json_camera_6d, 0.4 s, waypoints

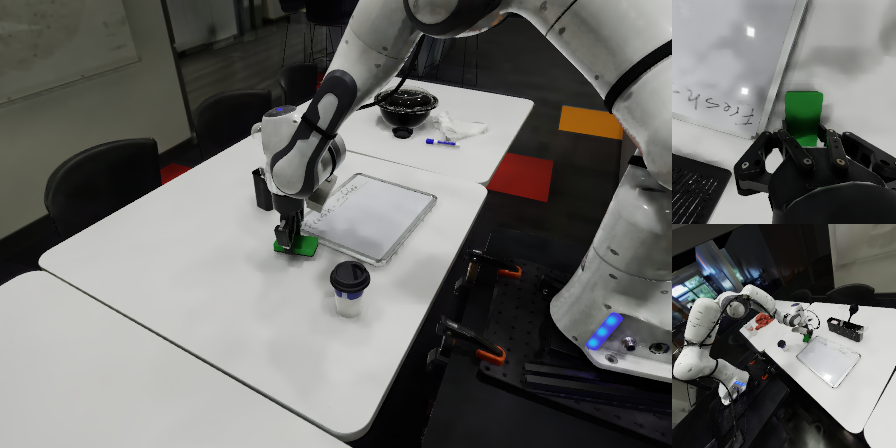R -108 50 1030, 1 81 59, -25 57 -78, 53. Camera 663, -1 -81 -59
{"arm": {"position": [-0.108, 0.050, 1.030], "rotation": [0.968, 0.140, -0.209, -0.252, 0.570, -0.782], "gripper": 0.053}}

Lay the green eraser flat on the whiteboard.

{"arm": {"position": [-0.074, -0.006, 1.021], "rotation": [0.969, 0.138, -0.204, -0.246, 0.570, -0.784], "gripper": 0.013}}
